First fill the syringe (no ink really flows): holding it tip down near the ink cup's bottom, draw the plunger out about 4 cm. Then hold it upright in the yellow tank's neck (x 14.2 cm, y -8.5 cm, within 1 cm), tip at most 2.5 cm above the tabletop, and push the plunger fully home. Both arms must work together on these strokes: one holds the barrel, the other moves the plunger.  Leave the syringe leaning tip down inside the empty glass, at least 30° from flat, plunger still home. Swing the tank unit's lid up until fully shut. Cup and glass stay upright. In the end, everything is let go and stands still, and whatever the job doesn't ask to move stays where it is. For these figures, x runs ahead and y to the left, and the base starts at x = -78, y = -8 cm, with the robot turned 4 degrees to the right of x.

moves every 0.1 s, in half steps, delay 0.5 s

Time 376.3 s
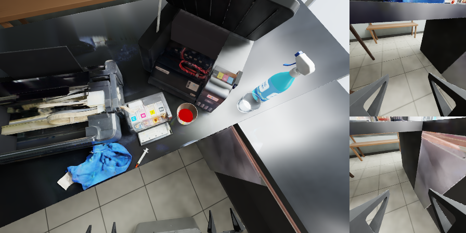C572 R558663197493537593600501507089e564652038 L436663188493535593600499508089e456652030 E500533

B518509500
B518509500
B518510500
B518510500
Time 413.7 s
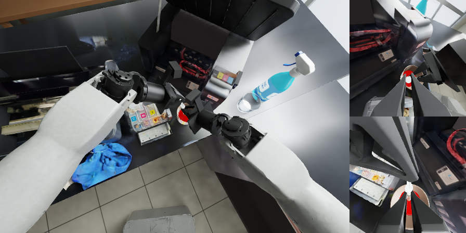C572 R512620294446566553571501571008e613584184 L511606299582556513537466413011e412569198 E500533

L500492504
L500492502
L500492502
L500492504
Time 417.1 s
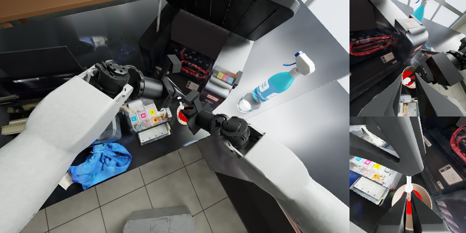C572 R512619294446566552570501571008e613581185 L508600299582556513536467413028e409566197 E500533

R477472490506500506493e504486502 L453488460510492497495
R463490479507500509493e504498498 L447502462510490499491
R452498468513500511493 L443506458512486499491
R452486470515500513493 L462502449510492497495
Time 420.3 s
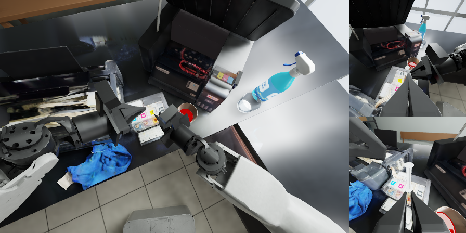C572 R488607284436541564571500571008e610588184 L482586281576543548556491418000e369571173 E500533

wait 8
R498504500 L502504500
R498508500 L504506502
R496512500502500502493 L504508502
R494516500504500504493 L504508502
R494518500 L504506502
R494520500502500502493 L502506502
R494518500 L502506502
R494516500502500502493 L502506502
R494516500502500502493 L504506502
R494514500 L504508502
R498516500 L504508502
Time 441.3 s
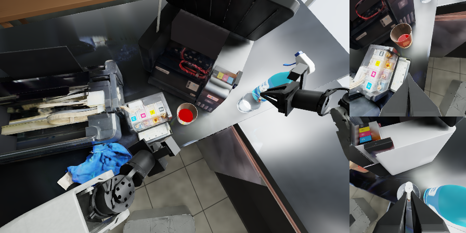C572 R582604306452571551574500568008e629569172 L493616263541573555559525423000e377566181 E500533

R496538496496532500493 L500516500
R502542496496534500493 L500520500
R498540496496534500493 L500524502
R498538496496534500493 L500530502
R494536498498534500493e496516500 L500532502
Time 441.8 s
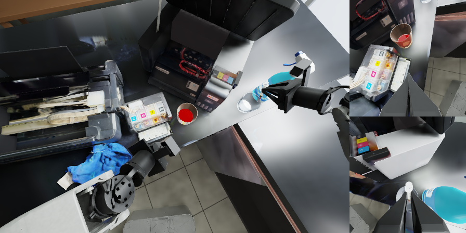C572 R581601309458570558581499558008e629570172 L494616263541573555559525423000e377566181 E500533

R492538497496532502493e496512504 L500530500
R490532499498532500493 L500528500
R492516505502534500493 L500530500e504532496
R488526501500520502493 L500528502e504532496
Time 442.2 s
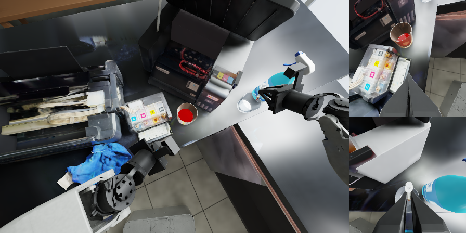C572 R584606309476570567594500534008e629575170 L493618264541573555559525423000e377567181 E500533

R486538497498508502493 L500532498
R494546494 L500524498
R500532496498504498493e502494502 L500514500
R500522498e504488502 L502512500
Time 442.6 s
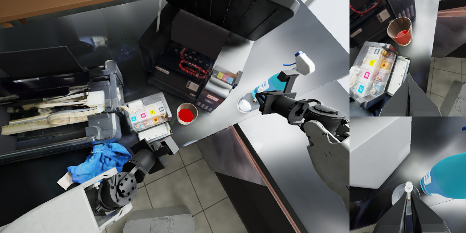C572 R584610310494570571600500508008e628578171 L493623264541573555559525423000e378570181 E500533

R502512500 L502514500
R506496506 L500516500
R504506502 L500514500
R504514500 L500514500
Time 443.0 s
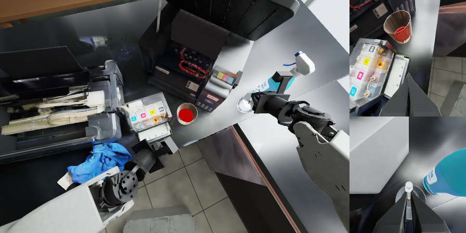C572 R581617309495571570600501506008e627580172 L493626264541573555559525423000e378572180 E500533

R502516500 L500514500e502520498
R502514498 L500512498e502518496
R502510498e502494500 L500514496
R502510498e502494500 L498508498
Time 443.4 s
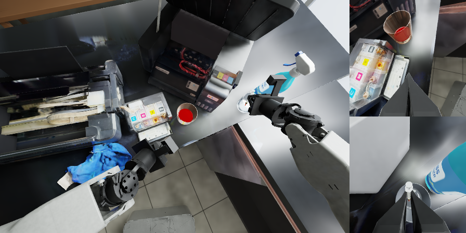C572 R581618310495571570600501506008e627579172 L493627265541573555559525423000e378573180 E500533

R500508498 L498506498
R504496502500500500495 L498506498
R504498500500500500493 L500506500
R502504498498500500493 L500506500
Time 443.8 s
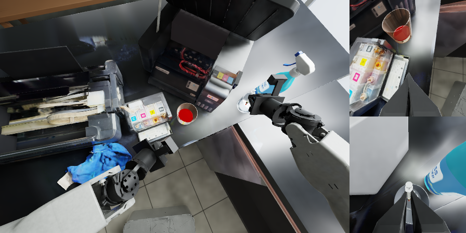C572 R581619310496571571600500505008e627579172 L494628264541573555559525423000e378574180 E500533

R502506498498500500493 L500506500
R500504500 L500504500
hold
R498504500
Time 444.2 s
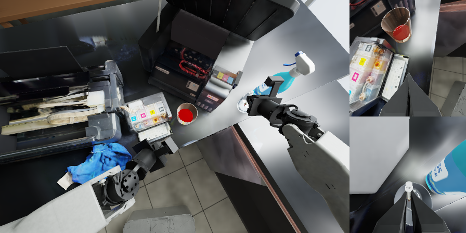C572 R581620310496571570600500506008e627578172 L493628264541573555559525423000e378575180 E500533

R498506498
R500506498
R498506500
R500504500
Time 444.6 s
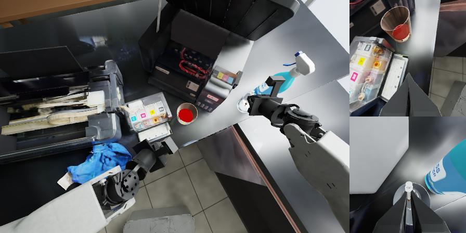C572 R581620310496571570600500505008e627578172 L493628264541573555559525423000e378575180 E500533

R500504500
hold
hold
hold
L500504500
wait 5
R500508500
R502512500
R502510500500500500506
R502506498
R500502500502500500514
R500502500502500500505
R500498496500500500507e506488498
R502492494e508486497
R503476488
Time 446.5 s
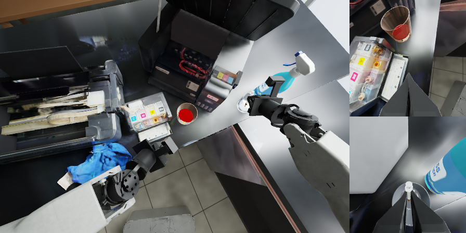C572 R582621309496572569600501506008e627578172 L493628264541573555559525423000e378575180 E500533

R503468482
R504466478
R506464478
R504448468
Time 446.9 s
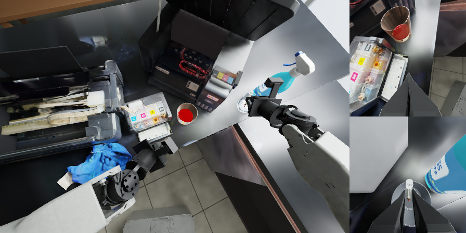C572 R582622309496572569600501506018e628577171 L493628264541573555559525423000e378575180 E500533

R503434456
R506422450
R512418451
R511436461
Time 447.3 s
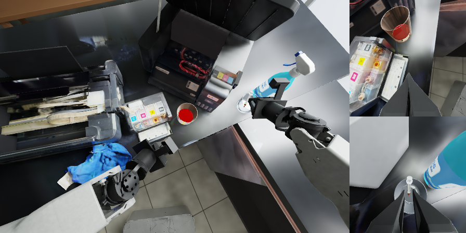C572 R582615304496572569600501506018e632574168 L493628264541573555559525423000e378575180 E500533

R504454470
R501478484
R500496494
R496502500
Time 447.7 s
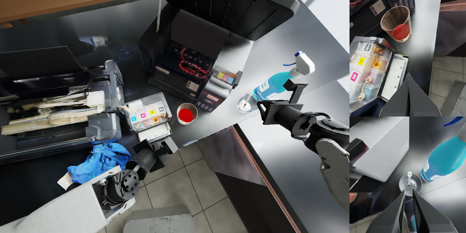C572 R582601295495572569600501506018e636570163 L493628264541573555559525423000e378575180 E500533

hold
R498504500e502494500
R496502500e502494500
R498496502
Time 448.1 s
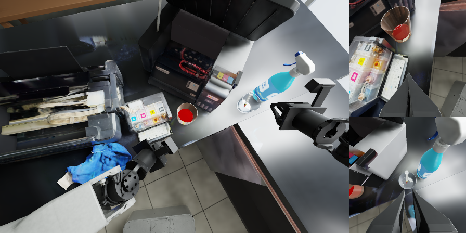C572 R584596292496572570600501505018e639567160 L493628264541573555559525423000e378575180 E500533

R500492502
R500504500
R500510498
R500506500
hold
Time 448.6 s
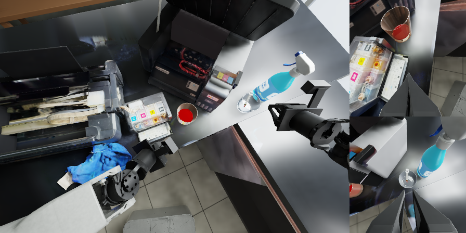C572 R584596292496572570600500505018e639567160 L493628264541573555559525423000e378575180 E500533

hold
R500504500
R500506500
R500506500
